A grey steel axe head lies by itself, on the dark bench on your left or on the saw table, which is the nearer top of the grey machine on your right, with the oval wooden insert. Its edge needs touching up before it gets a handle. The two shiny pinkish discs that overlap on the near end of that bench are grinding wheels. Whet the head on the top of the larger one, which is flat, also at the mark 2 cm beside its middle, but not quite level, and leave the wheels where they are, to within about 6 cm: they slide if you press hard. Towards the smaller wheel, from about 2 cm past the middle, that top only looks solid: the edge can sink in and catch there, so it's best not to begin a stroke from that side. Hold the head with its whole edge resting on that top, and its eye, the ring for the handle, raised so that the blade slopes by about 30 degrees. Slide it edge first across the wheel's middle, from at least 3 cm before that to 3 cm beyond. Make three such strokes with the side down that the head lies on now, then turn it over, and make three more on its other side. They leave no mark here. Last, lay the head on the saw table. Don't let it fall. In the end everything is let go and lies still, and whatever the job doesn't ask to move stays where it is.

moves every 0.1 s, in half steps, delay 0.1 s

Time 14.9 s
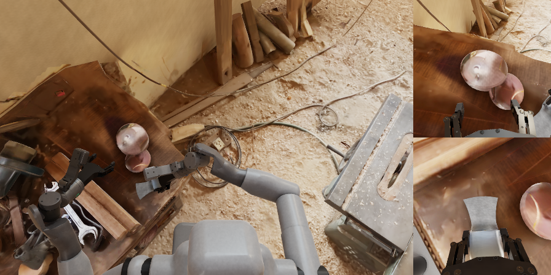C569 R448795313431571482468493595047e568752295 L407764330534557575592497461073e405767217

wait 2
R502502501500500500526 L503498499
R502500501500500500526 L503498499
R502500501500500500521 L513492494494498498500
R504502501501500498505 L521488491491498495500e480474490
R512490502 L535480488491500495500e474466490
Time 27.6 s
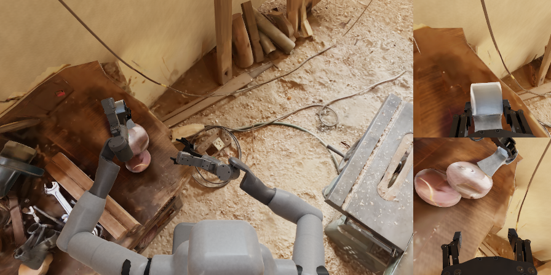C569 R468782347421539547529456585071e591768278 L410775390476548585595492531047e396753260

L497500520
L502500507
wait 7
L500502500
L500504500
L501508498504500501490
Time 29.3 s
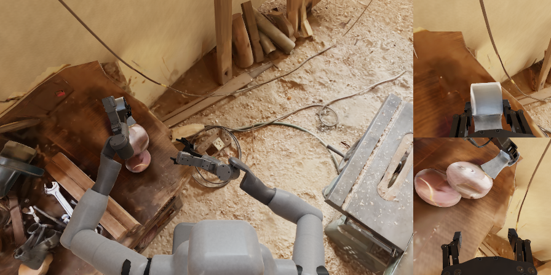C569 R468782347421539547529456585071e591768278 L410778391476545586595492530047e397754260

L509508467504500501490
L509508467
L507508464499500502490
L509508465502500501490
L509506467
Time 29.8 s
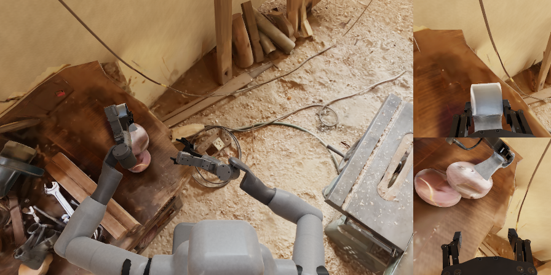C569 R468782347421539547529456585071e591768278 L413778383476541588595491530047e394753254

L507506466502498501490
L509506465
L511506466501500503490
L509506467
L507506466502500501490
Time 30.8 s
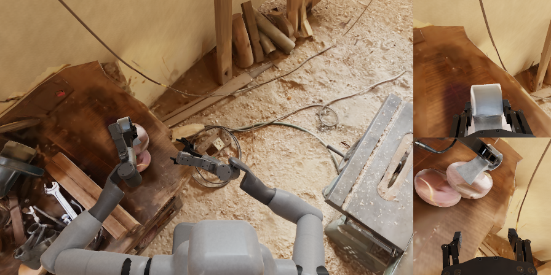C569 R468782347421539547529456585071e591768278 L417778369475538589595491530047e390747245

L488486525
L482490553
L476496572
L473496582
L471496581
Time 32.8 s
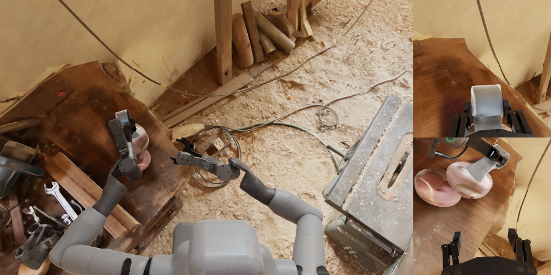C569 R468782347421539547529456585071e591768278 L415778376473529592595491530047e392752247

L509506465502500501490
L508506469
L507506471
L503496480
L500488489
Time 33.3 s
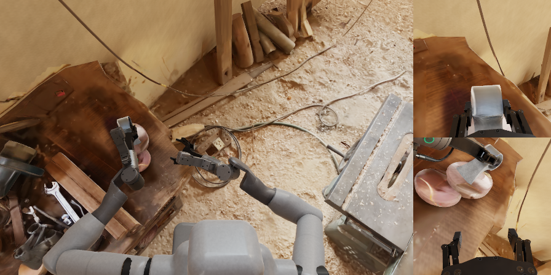C569 R468782347421539547529456585071e591768278 L417779370473528592595491530047e390749243

L495474496
L494470498
L496476500
L497486501
L497494501
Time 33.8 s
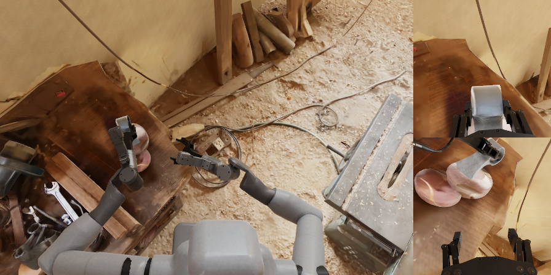C569 R468782347421539547529456585071e591768278 L417774369473528592595491530047e389746243

L498494499
L498496499
L497496501
L497498501
L497498501
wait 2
R500500500503500499500 L498488499
R501500498504498500500 L500478500
R504496495520492499500 L508466497502506501490
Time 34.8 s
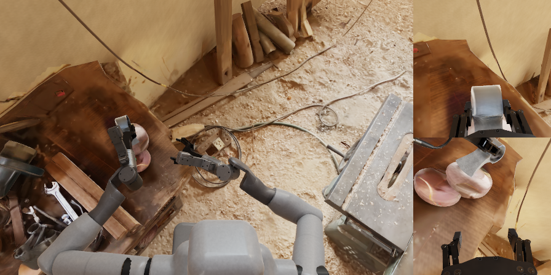C569 R468782347421539547529456585072e592768277 L416772369473528592595492531047e388743243

R509494493536488497500 L514460492500510500490
R513496488558482494500 L525474484497524501490
R517494483574476492500 L539492477497538503490
R521500480581472490500 L546506464493548506490
R524498483586470488500 L555512457493556506490
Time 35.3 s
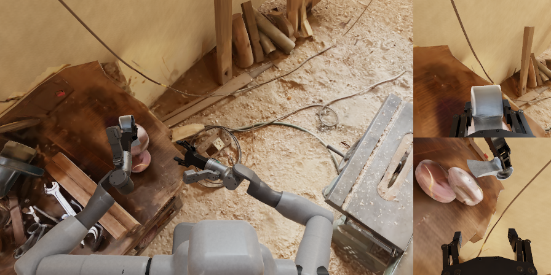C569 R471779344414517548515418556072e599765276 L424765365494529596599491509047e384724240

R524502483588470489500 L555516453492558510490
R522498487590470490500e509490505 L549518450491556507490
R521502489588472489500e498490510 L550506455496556505490
R523496492586472493500 L550504455496556505490e502492484
R518496488587470491500 L552504454493556506490e495514485
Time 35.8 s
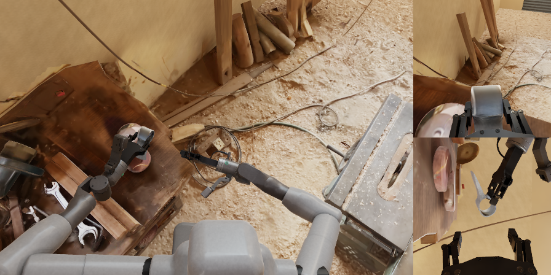C569 R477776339403490521502406467072e603759279 L443768351549535579586495449047e388694240

R518496492590472490500 L553500456496556505490
R517494494590472490500 L558498456497556503490
R516494493590470490500 L560498455495556502490
R513494494585472490500 L560496457495554502490
R512494496578474492500 L556494460495552502490e480672497
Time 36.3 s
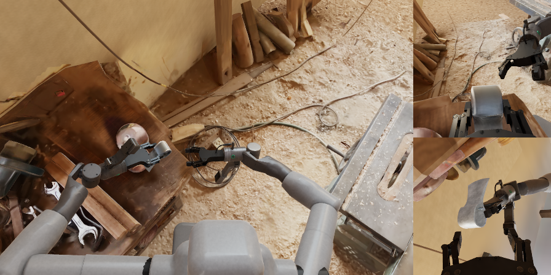C569 R481775336401494489512454412072e599752287 L458768339579542545551495414047e386703240

R510494497559480493500 L546494469496540499490e497730490
R506496500543486493500 L546474488501528492490
R503500499525490497500 L524476494503514493490
R500500500511496498500 L514488497501506496490
R499504497 L506498496
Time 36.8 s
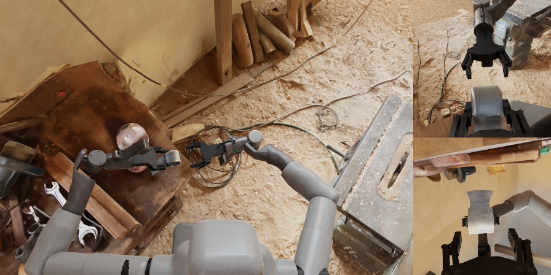C569 R483774335403506475524493403072e596745292 L467768332588544520525494403047e385735242

L503500497
L503500497
L503502497
L503502497
hold
hold
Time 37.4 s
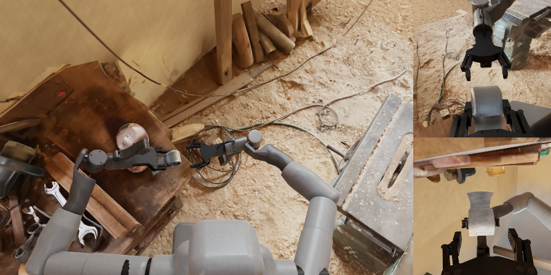C569 R483774335403507475524494403072e596745292 L467768332588544519524493403047e385736242

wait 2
R492504499497502501500
R483506500
R464510493495502502500
R450512491494506504500
R447510486
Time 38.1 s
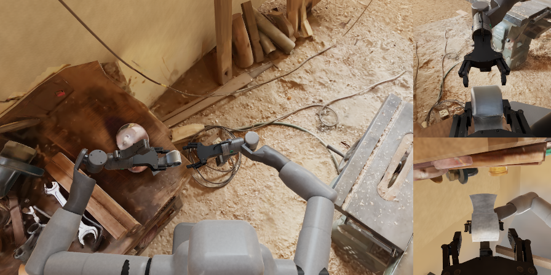C569 R479776335403506478522492403072e594746293 L467768331588544519524493403047e385736242

R447504482
R458500486
R471502491
R486504497500500500460
R494502498500500500460
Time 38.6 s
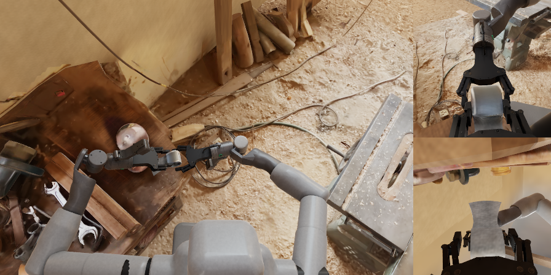C569 R469776333402504479521492403065e589748293 L467768331588544519524493403047e385736242

R498502499500500500460
R497502501500500500460
R497502501500500500460
R499502502500500500460
hold
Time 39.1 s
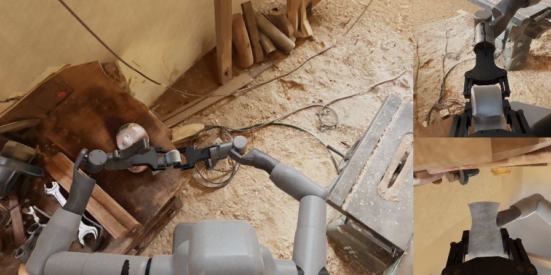C569 R469776332403504478521492403048e589748294 L467768332588544519525493403047e385736242

hold
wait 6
L501498498500502500525
L501498498500502500525
L498500499500500500521
R499492497 L492504503499498502505
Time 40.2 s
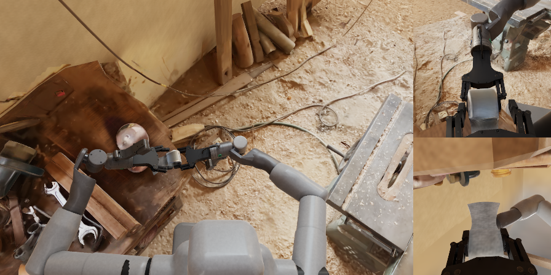C569 R469778333402505479521492403047e589749294 L468767331589543518523493403069e385735242

R499492497 L478496500
R498494499 L467488498
R500496500496502500490 L455484495e488420487
R499498497492502499490 L449484493e490366494
R498502489474508494490 L443490493
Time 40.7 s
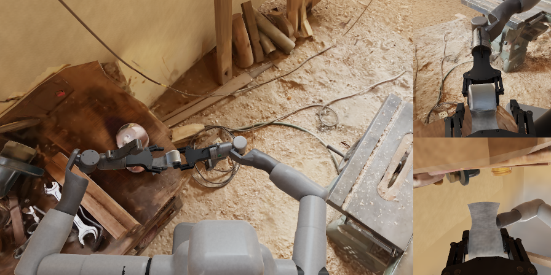C569 R468777332402504479521489403047e590749293 L461761330589541519523494403071e384723240

R496506483456514487490 L446496490497498507500
R494508470434520481490 L449490493e509430493
R490506464420524480490 L455488493
R488506454412524477490 L471494497
R485504456409526475490 L487498501
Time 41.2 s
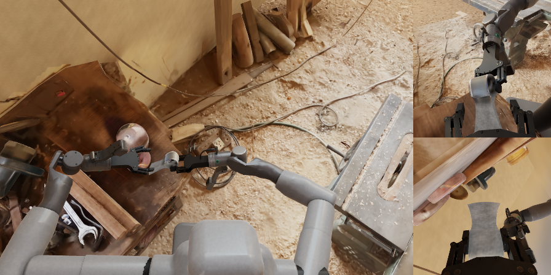C569 R466779328401512494497437423047e596750289 L451759327588543518524493403071e385703239

R482498457411526476490 L495500502
R479498460411526476490 L496500500
R477496465411526474490e478532489 L496502500
R472494466413526475490e465530497 L496502500
R467492468412528479490
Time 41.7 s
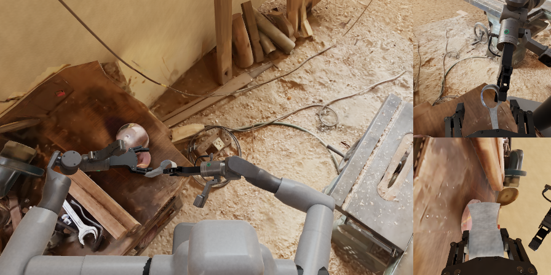C569 R462781321407536501464407503047e596755286 L450759328588544519524493403071e385702239

R468496473412528477490
R467498479412528477490
R467500485412528477490
R468506490419526477490
R469512492424526479490e428512504
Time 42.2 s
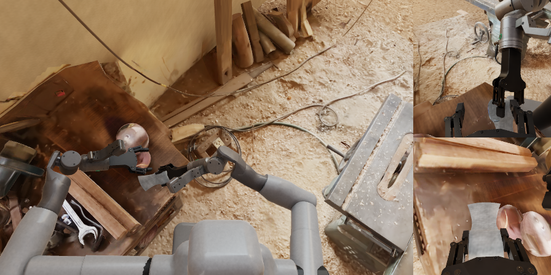C569 R454783315418555486460462583047e581759289 L450759328588544519524493403071e385702239

R476520495444520485490e445514498
R481528493459512490490
R489532496479506494490
R493530497492502499490
R496520494
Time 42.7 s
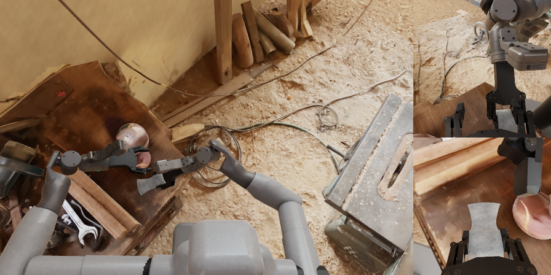C569 R451789315420556477469494595047e572761289 L450759328588544519524493403071e385702239

R498512493
R498504495
R498502495e504492506
R498500495e504492506
hold
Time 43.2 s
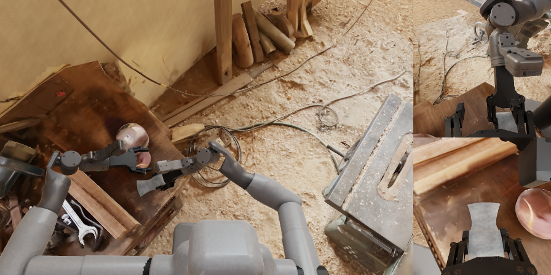C569 R450791314420556477469495595047e572761289 L450759328588544519524493403071e385702239

hold
hold
hold
hold
hold
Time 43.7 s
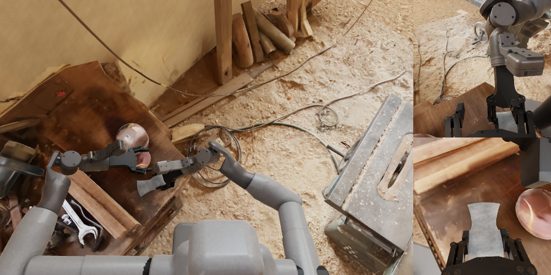C569 R450790314420556477468495595047e572761289 L450759328588544519524493403071e385702239

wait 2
R499504502
R500508500
R501510503
R502512501
R502512501
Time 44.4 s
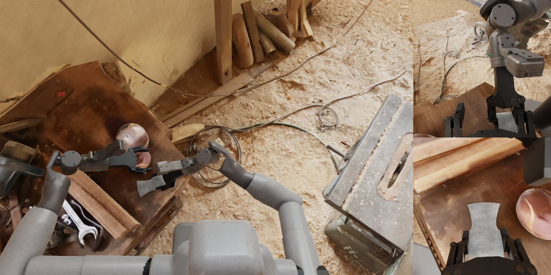C569 R450791314420556477468494595047e572761289 L450759328588544519524493403071e385702239

R500514500
R501510503
R500510500e505494504
R500510500e507494505
R503514503
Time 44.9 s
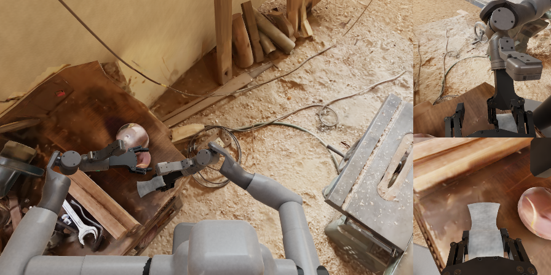C569 R450793314420556476468494595047e572761289 L450759328588544519524493403071e385702239

R503510503
R501510503
R501514503
R502516501
R502516501
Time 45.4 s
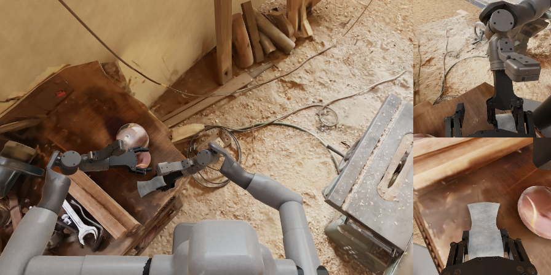C569 R450794314420555476468494594047e572761289 L450759328588544519524493403071e385702239

R500500500500500500490
hold
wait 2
R500500500500500500526
R502500501500500500526
R502500501500500500521
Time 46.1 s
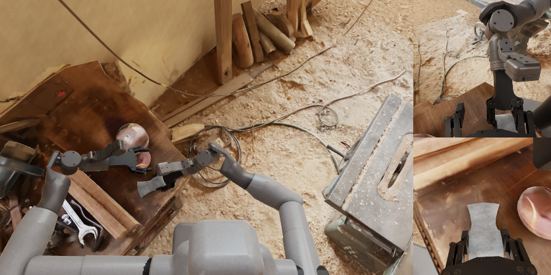C569 R450793314420555477468493594067e573761289 L450759328588544519524493403071e385701239

R502502501500500500505 L498502499
R514494503 L494512489500500506500
R523484507 L490522481499498513500
R538468523504508501500 L486536469500496522500
R548456538509514504500 L481544460499496525500
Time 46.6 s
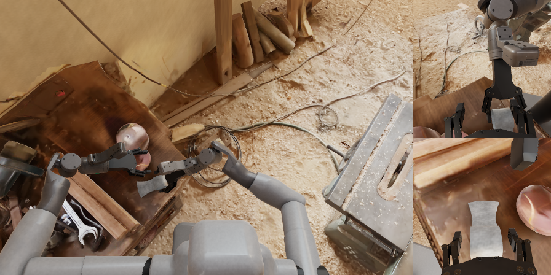C569 R453791315419555477469493595071e576761288 L448762325584550520526495403071e387697238

R553460578525538507500e571508476 L479546455498496527500e515464467
R554466609536558512500 L479548455498496527500e510478463
R549478607537564514500 L484542457500496523500
R538488602539564515500 L482544459499496525500
R522498560524540509500 L483540461500496523500e509488467
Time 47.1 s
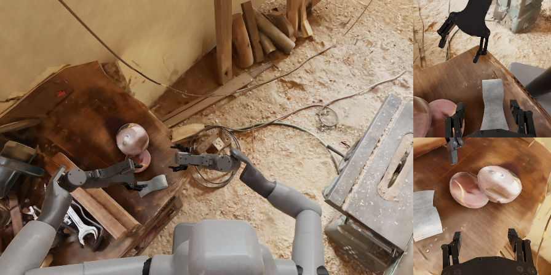C569 R467781344418543538520460589071e589766280 L442776314567571523530503405071e391687230

R511504526510520506500 L486534465499496519500e503504465
R503498514506510502500e491516484 L498516482501498509500
Re491510490 L499508491
R497498497 L500504496e494514489
Le494514489
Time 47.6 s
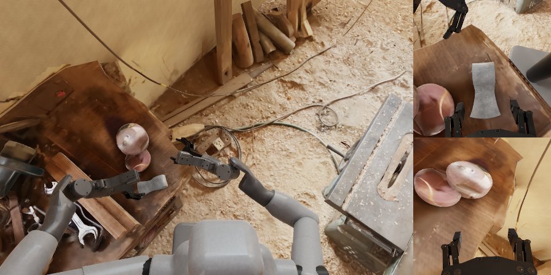C569 R468782347421539547529456585071e588771275 L439781308559577524531505405071e392685225

L506500502
hold
hold
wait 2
L507506503
L516512508
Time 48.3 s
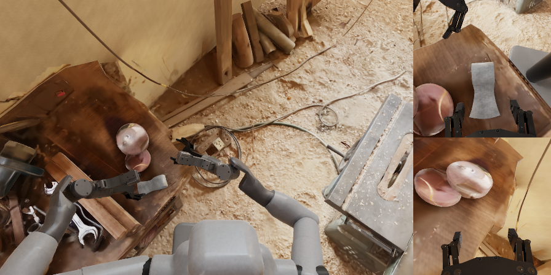C569 R468782347421539547529457585071e588771275 L440781309559577524532505405071e390689226

L534528513
L544542515499500497500e472562522
L549548512e474570524
L547546516
L535536509
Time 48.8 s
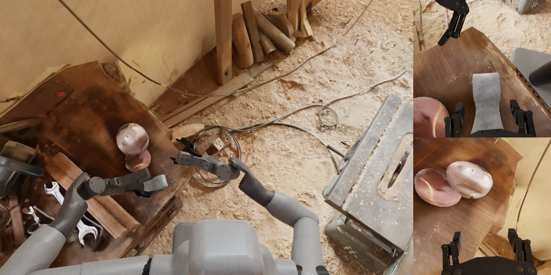C569 R468782347421539547529457585071e588771275 L448790313560577524532505405071e386698230

L526524506
L511512504500500500460
L504504501501500498460
L500502500500500500460
L501502498500500500460
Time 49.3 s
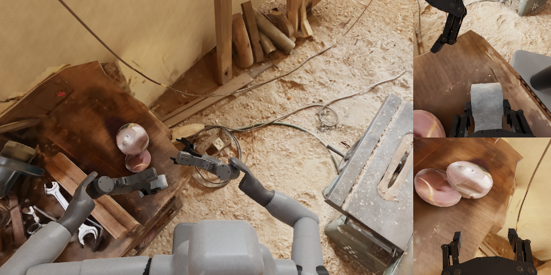C569 R468782347421539547529457585071e588771275 L452794314561576524532505405047e385705233

L501502498500500500460
L501502498500500500460
L499490497
L499478497
L499456502
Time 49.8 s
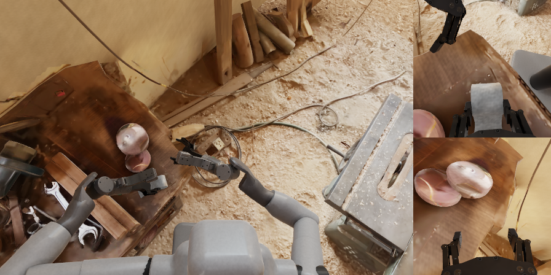C569 R468782347421539547529457585071e588771275 L452793313560576523532504405047e385703232

L500440506
L488430525504490500490
L478426541505482498490
L457434573508464495490
L438446600509448493490
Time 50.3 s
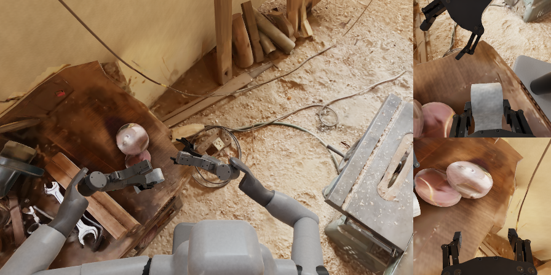C569 R468782347421539547529457585071e588771275 L449779319559575531542504410047e386699229

L426456615509440493490e491532501
L428456625511436489490e486548514
L435460625511434487490
L437464624511436489490
L444468624511436489490
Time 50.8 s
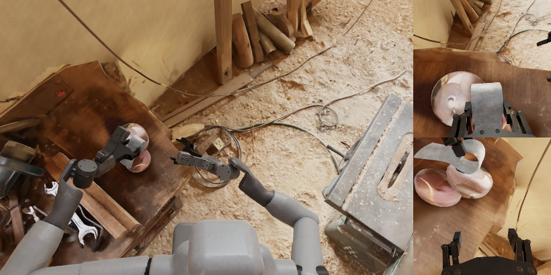C569 R468782347421539547529457585071e588771275 L430770349535568565586504450047e385709233

L447470625511436489490
L454478624511436487490
L458480625512436485490
L468492612509444487490
L476498600511452489490
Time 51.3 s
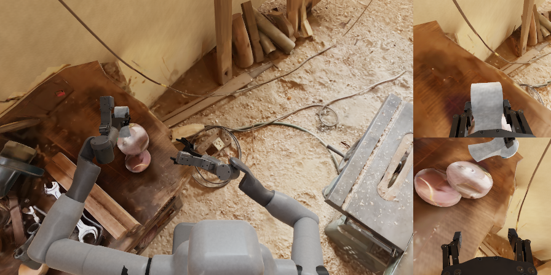C569 R468782347421539547529457585071e588771275 L413768383491560579599496514047e388735256

L487510568507468492490
L496520539504482495490
L495520519503490499490
L500520506
L499510502
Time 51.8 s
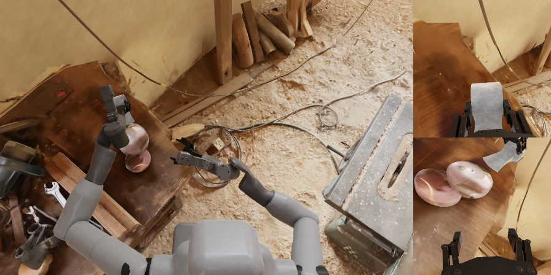C569 R468782347421539547529457585071e588771275 L411773392480559578595493530047e396744268

L499502502
L499494504
L500494504
L501494503
L501494503
L501496503
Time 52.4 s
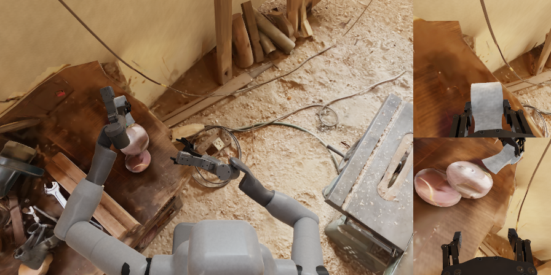C569 R468782347421539547529457585071e588771275 L411774392480559578595493530047e396745267

L499496502
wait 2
L500500500
L500502500
L500508500504500501490
L499516502506500502490
L500524494503500503490
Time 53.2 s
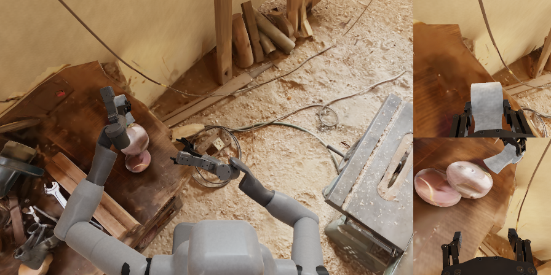C569 R468782347421539547529457585071e588771275 L411774393479556580595492530047e396745267

L501524492503498503490
L505520481503498503490
L509518471503500503490
L509512467
L509508467502500501490
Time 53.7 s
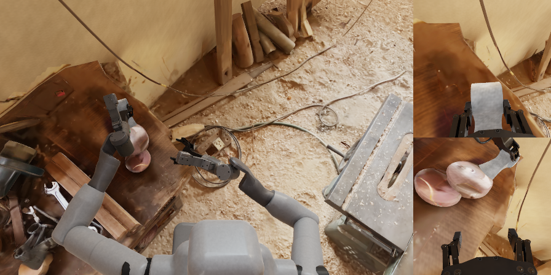C569 R468782347421539547529457585071e588771275 L412778389477552582595493531047e394746262

L509506465
L509506465501500503490
L509506465
L511506466502500501490
L509506465
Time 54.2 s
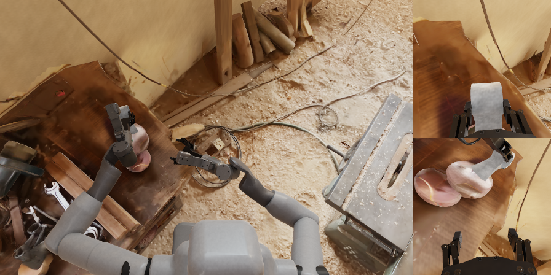C569 R468782347421539547529457585071e588771275 L415778381477549584595492531047e391743257

L509508465501500503490
L509508465
L512508464502500501490
L509508465
L509508465
